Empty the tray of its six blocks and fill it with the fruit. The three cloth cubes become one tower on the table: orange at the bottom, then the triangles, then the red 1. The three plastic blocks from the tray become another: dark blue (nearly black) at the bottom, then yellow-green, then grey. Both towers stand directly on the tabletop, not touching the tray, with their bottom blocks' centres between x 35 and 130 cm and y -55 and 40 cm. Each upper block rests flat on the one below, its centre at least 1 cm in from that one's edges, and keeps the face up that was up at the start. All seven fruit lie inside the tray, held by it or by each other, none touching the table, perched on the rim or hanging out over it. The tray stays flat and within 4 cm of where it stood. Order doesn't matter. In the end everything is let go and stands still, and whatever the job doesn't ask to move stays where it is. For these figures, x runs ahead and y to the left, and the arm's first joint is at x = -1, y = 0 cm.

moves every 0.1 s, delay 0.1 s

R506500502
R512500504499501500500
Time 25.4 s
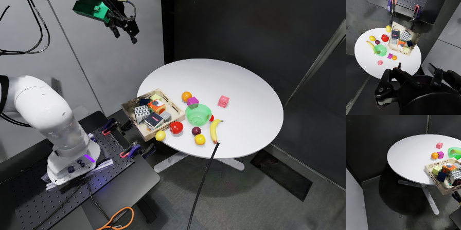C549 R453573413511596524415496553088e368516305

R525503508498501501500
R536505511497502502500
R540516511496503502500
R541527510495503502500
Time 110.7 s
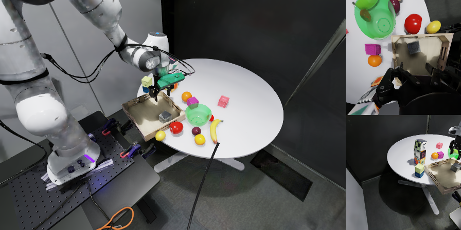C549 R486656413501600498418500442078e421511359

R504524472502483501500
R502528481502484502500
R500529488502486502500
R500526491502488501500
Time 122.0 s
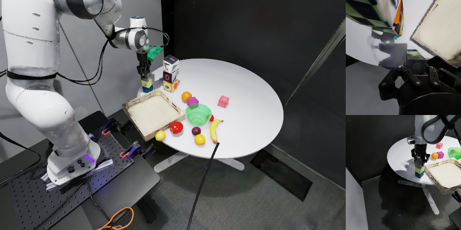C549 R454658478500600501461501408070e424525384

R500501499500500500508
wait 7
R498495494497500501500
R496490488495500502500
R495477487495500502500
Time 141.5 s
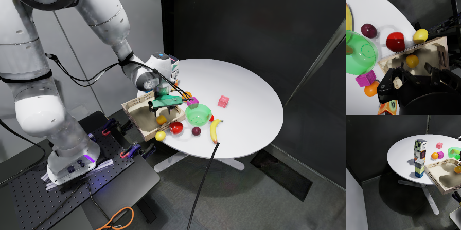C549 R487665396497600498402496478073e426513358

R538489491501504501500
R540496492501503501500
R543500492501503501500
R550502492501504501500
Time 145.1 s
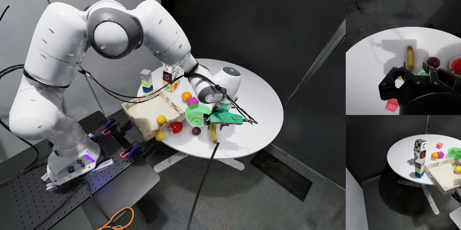C549 R554674376499600497400500508061e460540360

R509517506504501500500
R509516506504501500500
R508516506504501500500
R507515505504501500500
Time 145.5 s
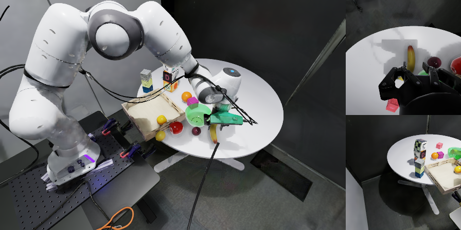C549 R555676376499600498400500509061e461541359

R505511503
R504506501
R502501501
R500497501
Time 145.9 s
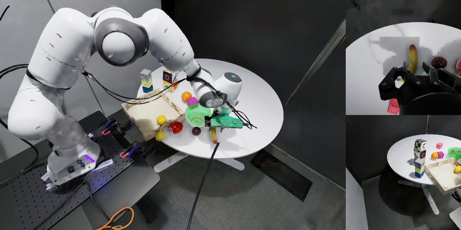C549 R557679377500600500400499509061e463544359

R499496501
R497497500
R497498499
R497498499
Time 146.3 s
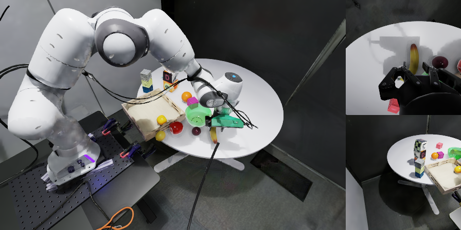C549 R557679377500600501400500509061e463544359

R497498499
R497498499
R497498499
R497498499
R498503500500498499500
R499509500500496498500
R499515500500497498500
R500520501
R501524501
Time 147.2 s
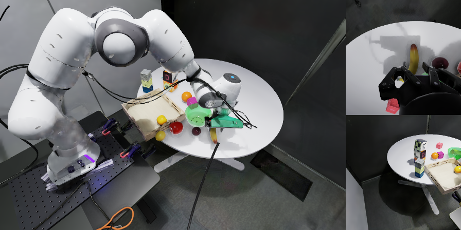C549 R556681377501600501400501506061e463545359

R503526501
R503525500
R503523500500499500500
R503517501
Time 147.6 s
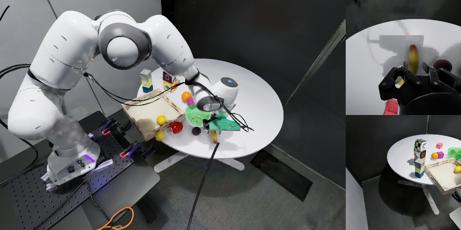C549 R555686377500600500400500506061e464547359

R504512501500500501500
R506509501
R506507501
R507507501500500500460
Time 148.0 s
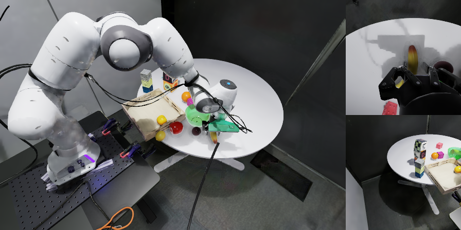C549 R554687377500600500400500505061e465548359

R506507501500500500460
R506507501500500500460
R506507501500500500460
R506506501500500500460
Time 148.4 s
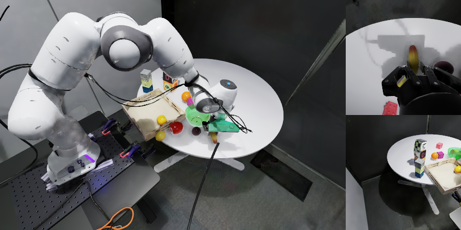C549 R555688377500600500400500505032e465548359

R505506501500500500468
R503506501500500500470
R502506501500500500470
R501506500500500500470
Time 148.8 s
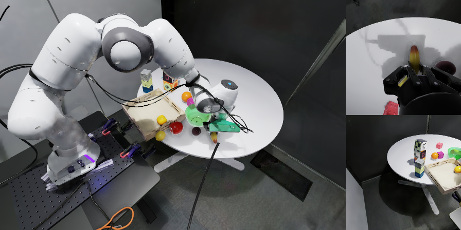C549 R556688377500600501400500506030e465548359

R501506500
R500506500
R500506500
R500506500
R500501497499500501490
R499496495499500502490
R503484490
R506472486
R510454481499495502490
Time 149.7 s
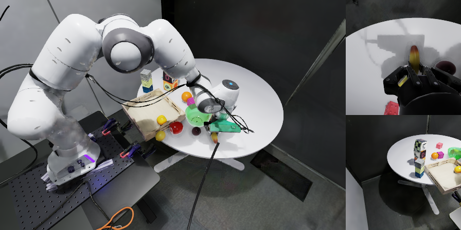C549 R557687376499600501400499506030e465548359

R511439479499491502490
R506423484499487501490
R500414489498484501490
R478422503498483501490
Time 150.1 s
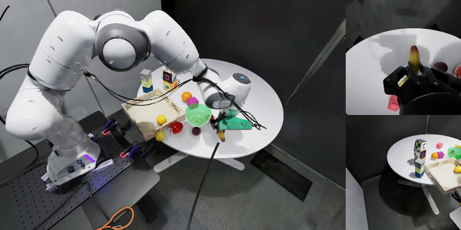C549 R563671372499600502400499496030e463542355

R459433516498482501490
R445457522498483500490
R437475522497485500490
R436486520497486500490
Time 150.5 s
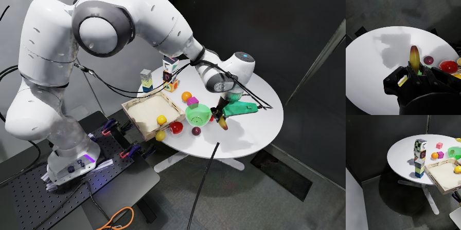C549 R555656379498600503402499481030e455532354

R451491510497490499490
R454491509498491498490
R455490510498490497490
R451489514498489497490
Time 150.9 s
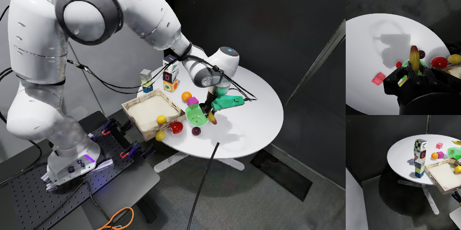C549 R544656385497600502404498471030e449527355

R459489510497491497490
R457488511498490497490
R455488512498490497490
R451489514498489497490
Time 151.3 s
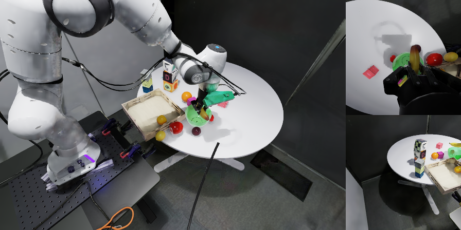C549 R534656392497600502407498463030e445523356

R459489509498491497490
R458489510498491497490
R456489510498490497490
R451490513498489497490
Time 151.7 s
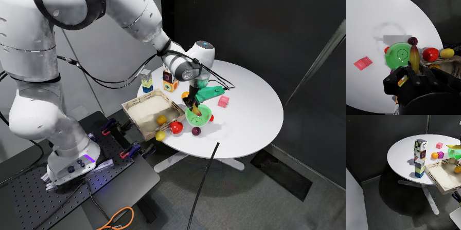C549 R525656397497600502410498456030e440520356

R459490508498491497490
R458490509498490497490
R457490510498490497490
R453490513499489497490
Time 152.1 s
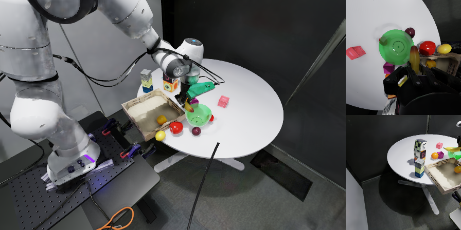C549 R514656404497600501415498447030e435517357

R461490508499491497490
R460493508499490496490
R458495509499490496490
R453498511498488496490
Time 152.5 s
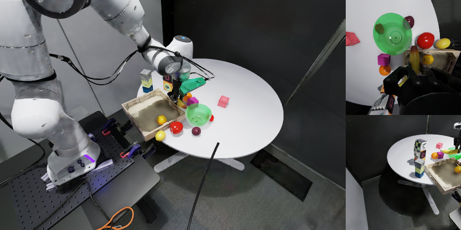C549 R504656410497600502420499440030e432515358

R461497507498491497490
R462501507499491497490
R464506507499491497490
R461512509499489496490
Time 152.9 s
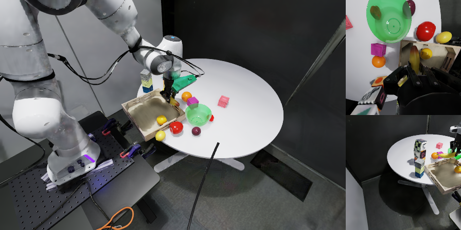C549 R494659416497600501426499433030e429514360

R468509505499491497490
R471517504499491497490
R475525504499491497490
R476534504499489497490
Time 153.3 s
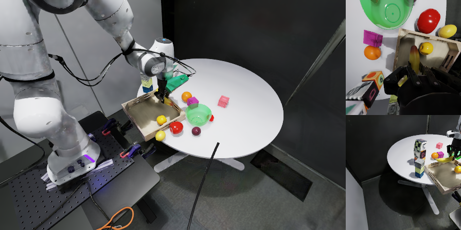C549 R486664420498600501432499426030e430516362

R480528502499492497490
R485529501499492498490
R490527499499493498490
R494526497500493497490
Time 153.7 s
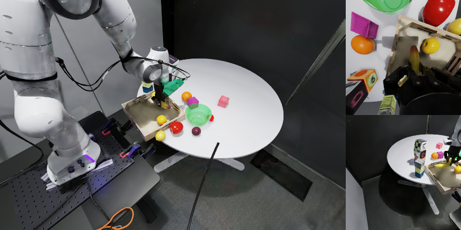C549 R481674421497600501439499421030e434520366

R496524497500493497490
R498519497499494497490
R499514497499495497490
R500510498499496497490
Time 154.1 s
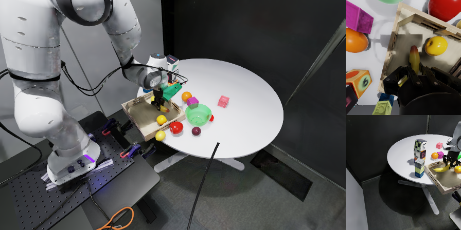C549 R480681421497600501442499418030e438523369

R501508498499496497490
R501507497499497497490
R501506497499497497490
R500506497499497497490
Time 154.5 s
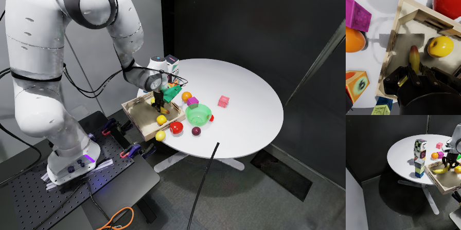C549 R480685422497600501443499418030e440526371

R500505497499497497490
R500503497499498497490
R500500497500498497490
R500499497500498497490
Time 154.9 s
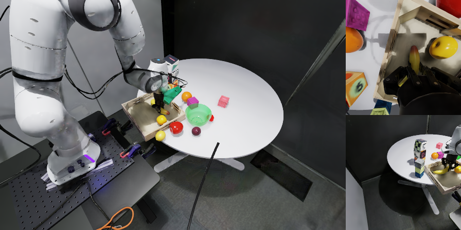C549 R480686422498600501444499417030e441527372

R500499496500498497490
R499499496499498498490
R499499496499498498490
R499499496
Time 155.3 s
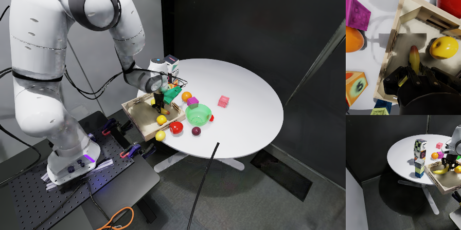C549 R480686422498600501445500416030e441527372

R499499496
R499498496
R499498496
R499498496
R499498496
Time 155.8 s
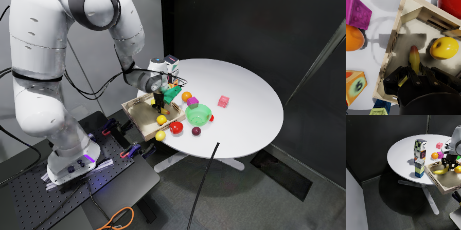C549 R480686422499600500446500416030e441527373

R499498496
R499498495
R499498495500501499520
R498498495500501499520
R498498495500501499520
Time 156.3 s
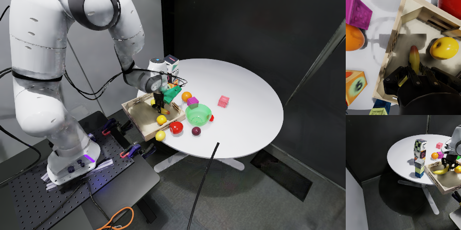C549 R480686422499600501446500416036e441527373

R498498497500501499514
R497497499500501500505
R497497501
R498497501
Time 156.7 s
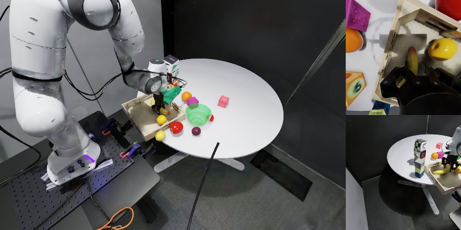C549 R480687421500600500445500416050e440527373

R498496501
R499496500
R499497500
R499498500
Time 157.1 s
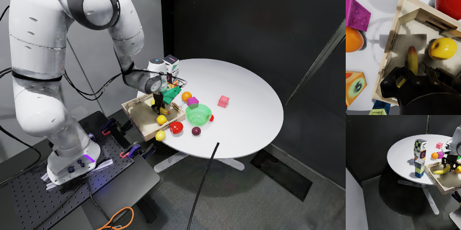C549 R480686421500600501445500416050e440527373

hold
R495494496498500502500
R492489493497500503500
R492474492496501503500
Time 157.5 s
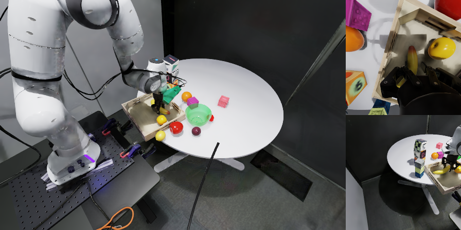C549 R479685421500600500446500416050e439525372

R495461493497503503500
R508449502498508503500
R519442509499512502500
R529452517500513502513
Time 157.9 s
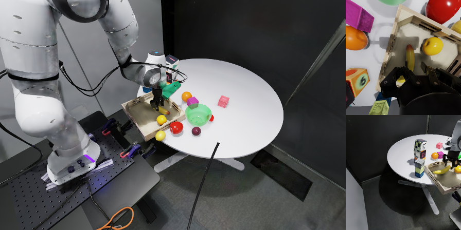C549 R480674421499600497442497419050e434520368

R535465524500512501513
R538479528501512502511
R530492524501510503500
R533500525501509503512
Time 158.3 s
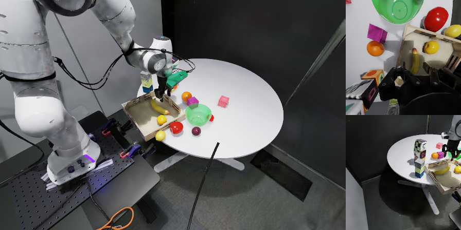C549 R490662427501600498433499426064e431517365

R536506527501510503512
R542509531501511503510
R537510527501509504500
R538512529500509504513
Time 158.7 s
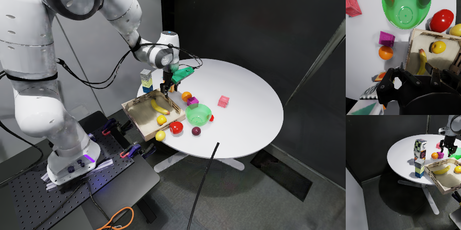C549 R500660433501600498427500431076e435521368

R540513530500510503513
R543514533501511503511
R537514529501509503500
R536518529501508503500
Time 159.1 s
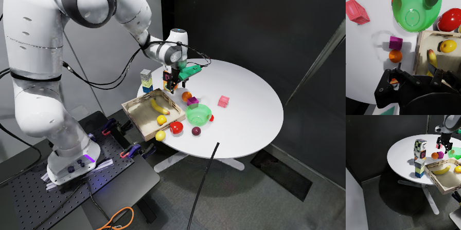C549 R510660439501600499421501438089e440526371

R533521528501508502500
R532522528501508502500
R528522526501507502500
R524521522500506503500
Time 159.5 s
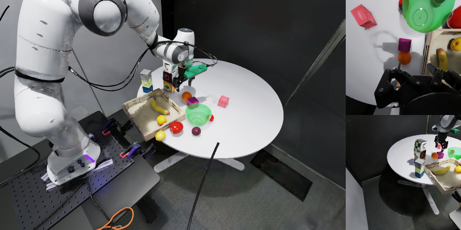C549 R518662445502600500417502444089e445532375

R517522516500505503500
R511524512500504503500
R506524508500503503500
R504524506500502503500
